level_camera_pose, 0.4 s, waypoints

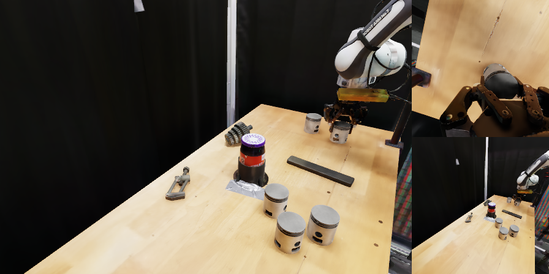R 483 426 802, 0 100 -2, -97 1 23, 58. Camera 475, -1 48 88, 100 3 0
R621607451500600498403501523058

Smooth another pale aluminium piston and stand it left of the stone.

R614597433500600500407501538018
